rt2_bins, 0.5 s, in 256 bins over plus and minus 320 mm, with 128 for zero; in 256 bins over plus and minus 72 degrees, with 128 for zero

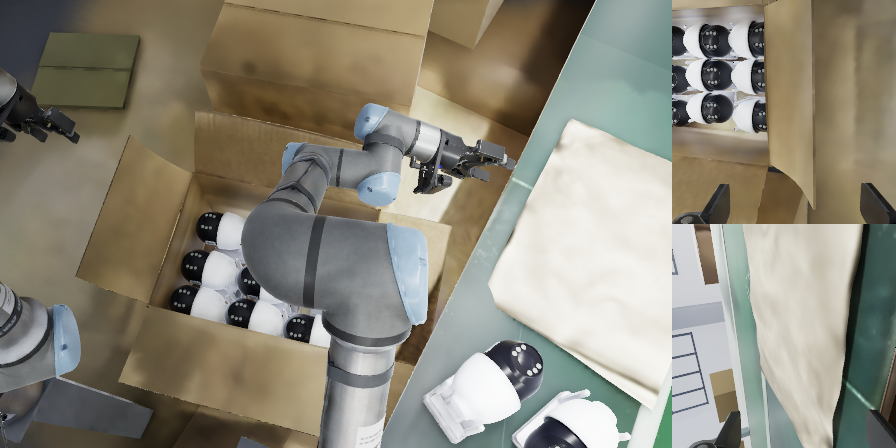R 742 -503 107, 19 -90 -38, 7 40 -91, 84. L 494 412 87, 9 -25 -96, -13 96 -26, 88. Camera 86 -383 1126, 38 14 -91, 35 -94 0

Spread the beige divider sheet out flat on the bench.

0 128 130 129 128 128 128 1 128 128 128 128 128 128 1
